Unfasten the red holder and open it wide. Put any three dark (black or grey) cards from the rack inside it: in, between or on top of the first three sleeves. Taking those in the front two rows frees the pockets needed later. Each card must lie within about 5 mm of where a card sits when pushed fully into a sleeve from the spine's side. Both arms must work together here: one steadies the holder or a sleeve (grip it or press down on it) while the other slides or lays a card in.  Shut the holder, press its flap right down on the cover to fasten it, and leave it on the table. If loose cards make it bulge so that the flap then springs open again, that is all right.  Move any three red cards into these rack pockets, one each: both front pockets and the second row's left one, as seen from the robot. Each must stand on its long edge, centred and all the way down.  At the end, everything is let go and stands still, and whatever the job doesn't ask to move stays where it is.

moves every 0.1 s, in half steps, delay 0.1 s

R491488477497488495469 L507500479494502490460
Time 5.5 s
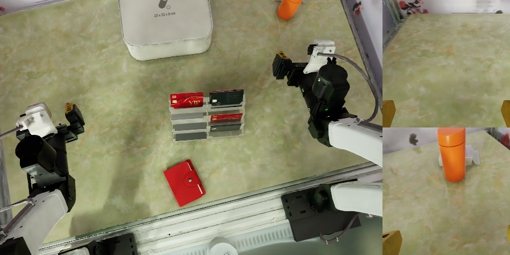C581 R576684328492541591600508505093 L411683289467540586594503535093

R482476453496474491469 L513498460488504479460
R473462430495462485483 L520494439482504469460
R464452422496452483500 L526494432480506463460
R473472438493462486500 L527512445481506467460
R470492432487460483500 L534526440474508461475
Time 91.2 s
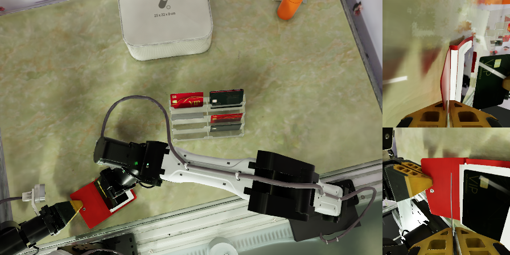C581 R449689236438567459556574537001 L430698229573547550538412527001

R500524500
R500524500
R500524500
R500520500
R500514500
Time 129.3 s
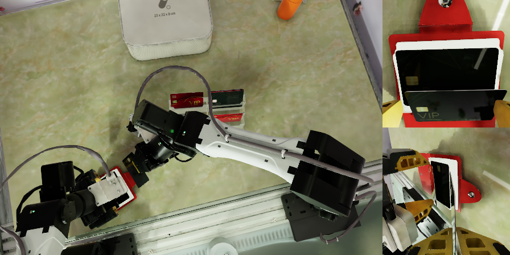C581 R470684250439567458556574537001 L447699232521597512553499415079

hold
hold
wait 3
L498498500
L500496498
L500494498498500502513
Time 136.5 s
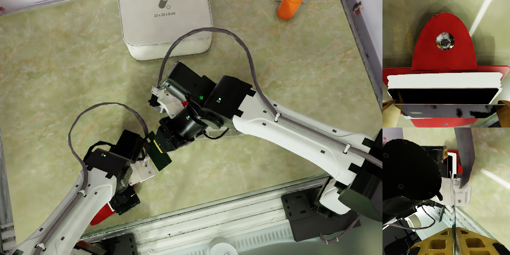C581 R485665261439567458556574537001 L454700236480596482555496417084

R500506502 L491486502499498512500
R498506502 L491486502500498510500
R498506500 L491486502500498510500
R498506500 L491486502500498510500
R498506500 L490488500500500510500
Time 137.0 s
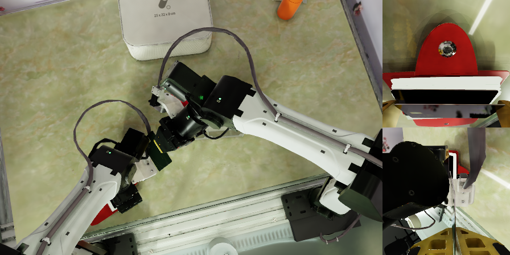C581 R485665261439567458556574537001 L455700237478596482556497417084

R498506502 L491492496498500510500
R498506500 L493496494497502505500
R500506500 L497498497
R500506500
R498506500
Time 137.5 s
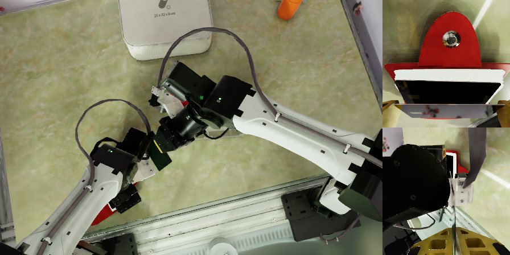C581 R485665261439567458556574537001 L454699237474595481556498417084

R500506502
R500506500
R500504500
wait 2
R505502505 L503502503500502500500
R512502509 L507504506502506500500
R520502513 L510504509502508502500
R526502514 L512506511502510502500
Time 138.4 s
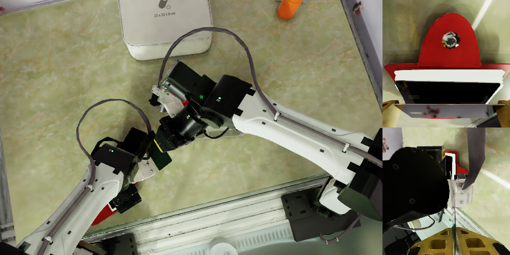C581 R486665262439567458556574537001 L454699237474595481555498416084

R521502507 L511506513504510501500
R519502496 L508508510504508501500
R515502489 L506510510504506499500
R515502489 L504512509
R515502489 L504510509
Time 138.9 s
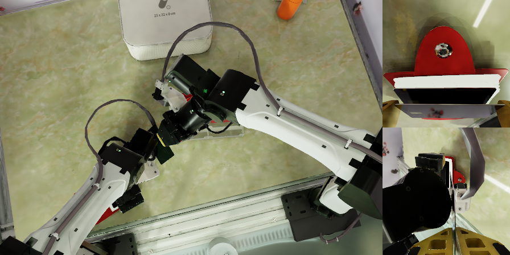C581 R487665265438567460556574538001 L456699237471594481551498414084

R515502489 L504510511
R512502491 L504510511
R510500492 L504510511
R507496495 L504510511504502499514
R502494498 L502508509504502499509
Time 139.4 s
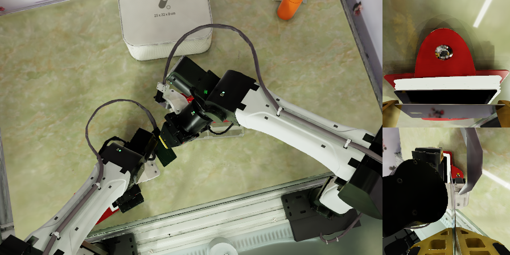C581 R488666263439567458557574537001 L456700238472594482551499414085

R502492500 L501506504502500498507
R500490502 L502504502
R500490500
R500490500 L499502496
R500492500 L497502493
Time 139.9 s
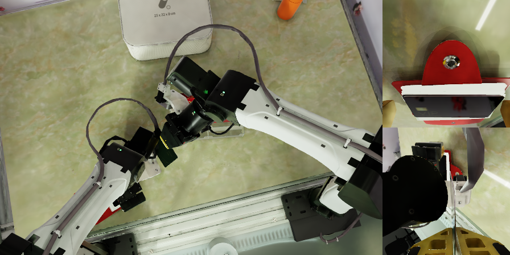C581 R489666263440568457557574537001 L456700239472595484550500414092

R500492500 L497502493
R500492500 L499496496
R500496500 L500492498
L497492497
L493492494
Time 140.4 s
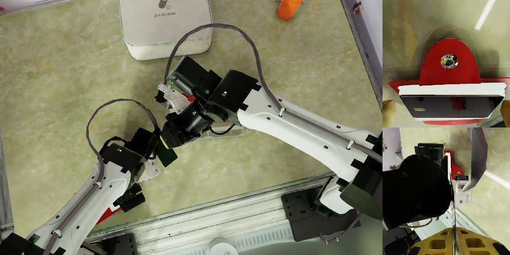C581 R489665263439567458556574537001 L456701239472595483550500414092

L489492493
L488492491
L486492491
L483490492
L486488497
L492488500
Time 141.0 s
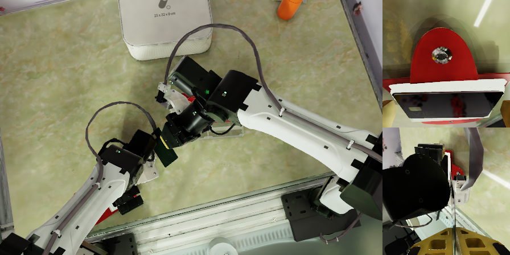C581 R489665263439567458556574537001 L454701237471594482549498413092

L495488503
L496488501
L496488501
L496488501
L496490501
L494494499
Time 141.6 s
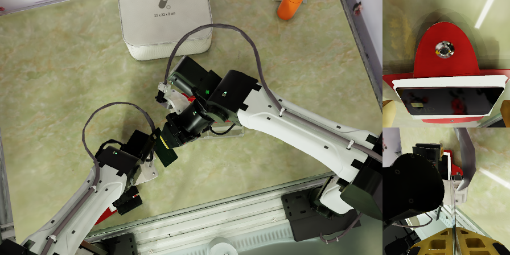C581 R489665263439567458556574537001 L454700237472595484550499413092

L495498497
L497498495
L497498495
L499498496
L499498496
L499498496
L499498496
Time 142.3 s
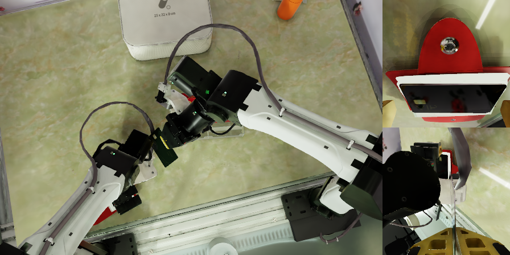C581 R489665263439567458556574537001 L454700238472595484550500413092

hold
hold
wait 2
L495500497
L489500493502502498500
L486500491
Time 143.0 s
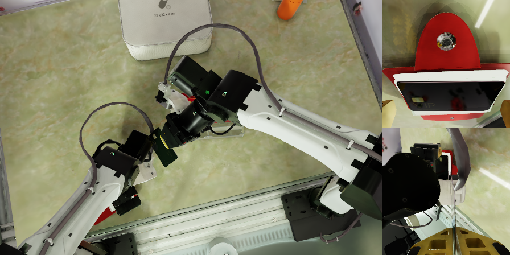C581 R489665263439567458556574537001 L453700237472595483550499413092

L484500490
L485502495
L485502495503502497500
L490502498
L495502503
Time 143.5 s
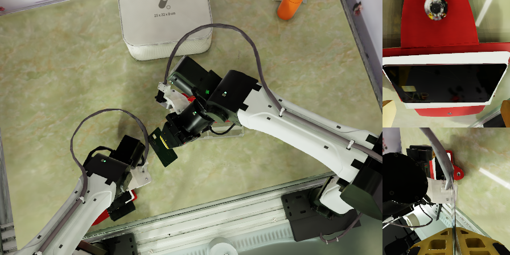C581 R489665263439567458556574537001 L450699234473595483550499413092

L500504508
L501508506
L501510506
L502510509
L504512511
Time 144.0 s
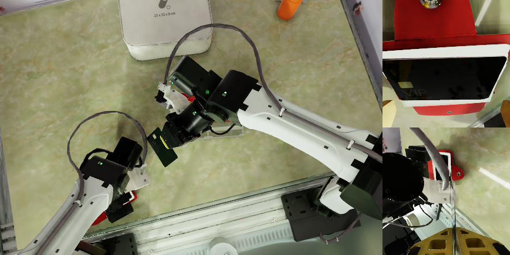C581 R489665263439567458556574537001 L449699233473595483549499413092

L503512513
L503514513
L505516513
L505516515
L505516515
L506516518506500499500
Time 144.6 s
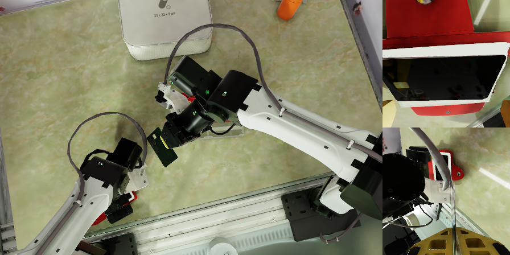C581 R489665263439567458556574537001 L449699232473595483549498413092

L505516515
L506514518
L507514516
L507514516
L507514516
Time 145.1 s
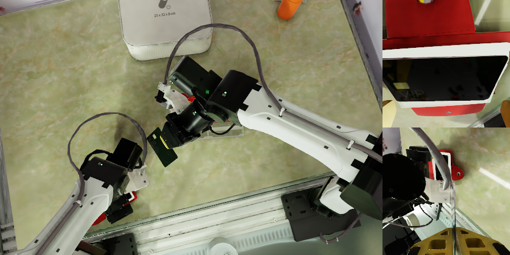C581 R489665263439567458556574537001 L449700232473595483549499413092

L505512513
L504510509
L503504507
L502502502
hold
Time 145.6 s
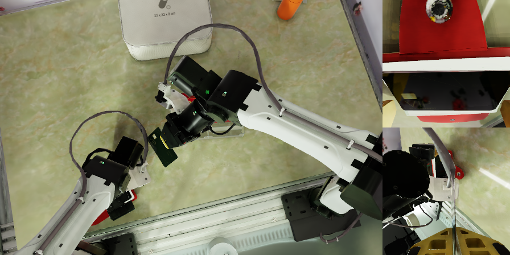C581 R489665263439567458556574537001 L450701234473595485549500413092

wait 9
L500502500
L500504500
L500506500
L500506500
L500506500
L500506500
L500508500
L500508500
L500506500
L500506500500500498487
L500506500500500498487
L502508502500500498492
L502506502500500498495
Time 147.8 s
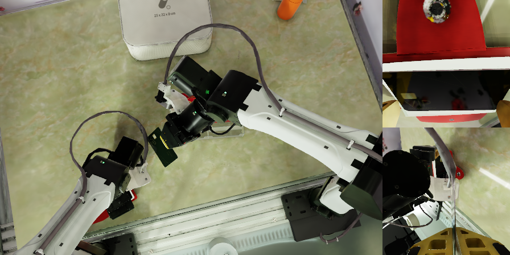C581 R489665263439567458556574537001 L450702234473595485549500413084

L502506502500500498495
L502506502500500498495
L502506502500500498505
L502506502
L502506502
L502506502
L502506502
L502504502
L502502502
L502500502
L502498502
L502496502
L502496502
L502496502
L502496502
L502496502
L502496502
L502496502
L502496502
L502496502
L502494502
L502492502
L502490502
L502488502
L502486502
L502484502
L502484502
L502484502
L502484502
L502484502
L500486502
L500488498
L499490496
L499494496
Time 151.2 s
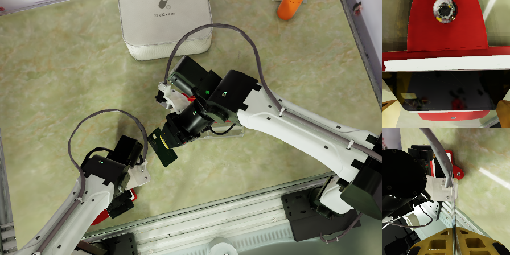C581 R489665263439567458556574537001 L450700235474595486549500413084

hold
hold
hold
hold
hold
L498500500
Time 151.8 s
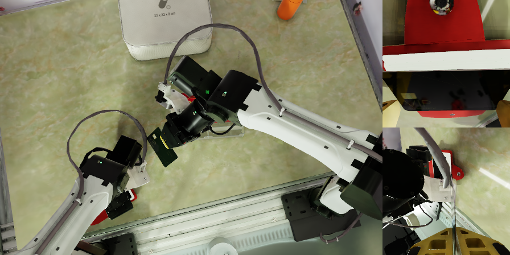C581 R489665263439567458556574537001 L449700234473595485549500413084

L494500499500498502500
L491500496
L487502493
L486502491500496502500
L484504488
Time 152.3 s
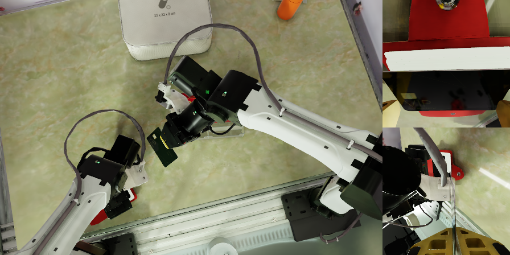C581 R489665263439567458556574537001 L449699235474595485550500414084

L487506487
L489506485495500505500
L491510484495500505500
L491514484495500505500
L491516484495500505500
L491518484495500505500
L493518486495500505500
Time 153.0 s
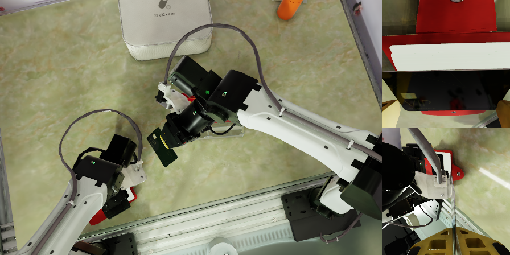C581 R489665263439567458556574537001 L448699235475596485552501414084

L492518488495500505500
L494520488
L492520488
L494520488
L494520490
L494520490
L494520490
L495516495499500504514
L497510503503500503509
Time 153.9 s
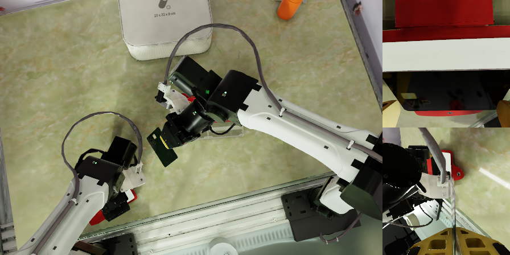C581 R489665263439567458556574537001 L447700232473595482552498414085

L500504508504500501506
L501502506
hold
hold
hold
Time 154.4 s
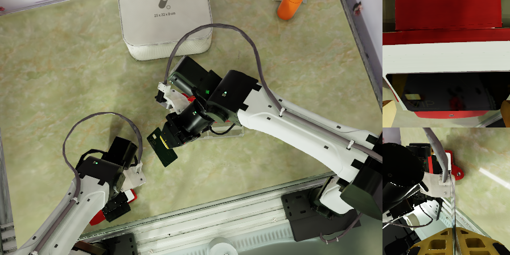C581 R489665263439567458556574537001 L447701233473595483551499414092

hold
L500498500
L500494500
L500490500
L500484500
L500476498507498489500
L500466498513496478500
L495464493519496469500
L492470482516498467500
L496482474509502467500
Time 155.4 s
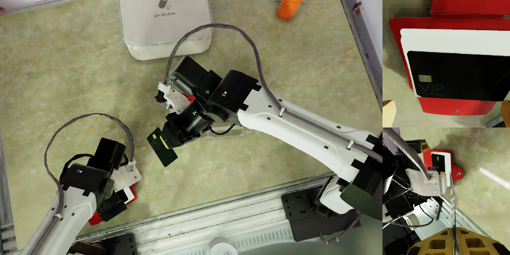C581 R489665263439567458556574537001 L445697234480598492556505417092

L504490480504506474500
L508492481503508476500
L508492483503508476500
L504490482506506475500
L504490484508506473500
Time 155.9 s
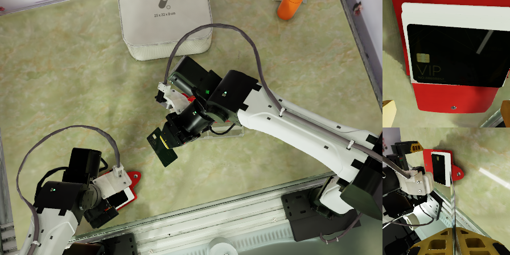C581 R489665263439567458556574537001 L442696232490599497558503419092

L509492486507508479500
L515494487504508482500
L518494492501510486500
L516494491501508488500
L514494493501506488500
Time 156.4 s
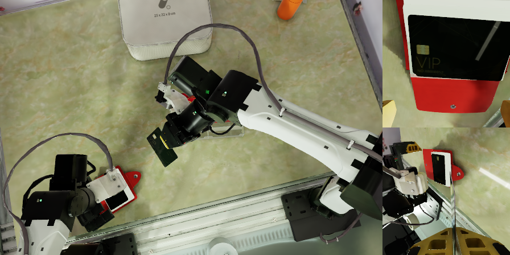C581 R489665263439567458556574537001 L441696231496600500558502418092

L514494493500504490500
L512494492500504492500
L508496492497502493500
L506498493
L503500495
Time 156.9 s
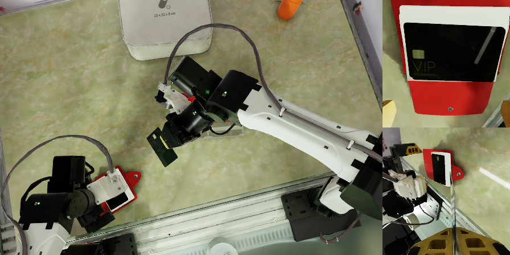C581 R489665263439567458556574537001 L442695230501600501556500417092

hold
hold
hold
hold
L490496500499486496460
L482494496498472489460
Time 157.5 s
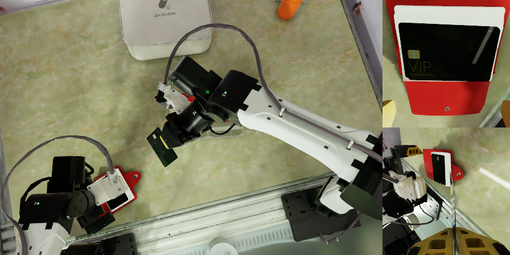C581 R489665263439567458556574537001 L443695230502600500556499417082

R486504491 L477490495497460485460
R471510481 L479488495496458481469
R451516470 L480486496499458479479
R436524459 L478486499499456479493
R424534456 L478488499499458479500
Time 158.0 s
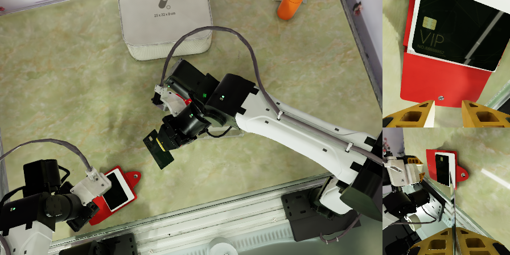C581 R486665260438566458555575537001 L437694227511599499577491437023

R421544461499504494500 L478490499497458477500
R417548469501508494500 L478492497497458477500
R412540472503508497500 L476492499499458477500
R408530471504508501500 L476492499499460477500
R404528470504508501500 L476494499499460477500
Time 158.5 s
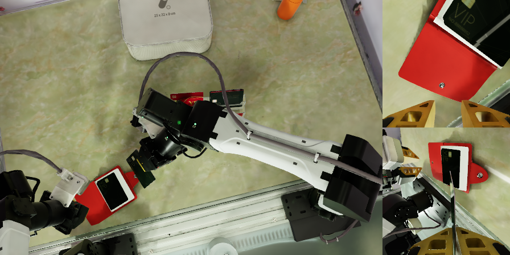C581 R474671250441567456556574537001 L432694225524597502591478465022

R410532471504508501500 L478494499499460477500
R416538473504508501500 L480496499499460477500
R425542477504506501500 L481498502499458477500
R433544481504506501500 L483500502499456477500
R437544481504506501500 L487502505499454477500
